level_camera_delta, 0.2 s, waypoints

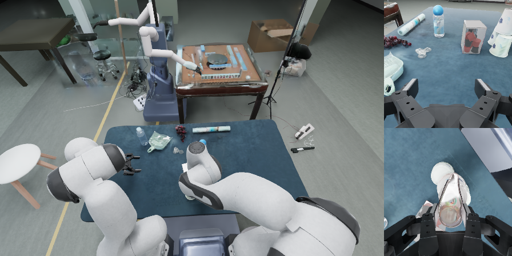R 9 914 367, 0 100 -1, -59 -1 -81, 36. L -352 986 501, 85 47 24, 28 0 -96, 85. Camera 1117, -1 78 63, 100 2 0

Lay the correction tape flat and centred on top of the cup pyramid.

R499506499500500500464 L500500500500500500500
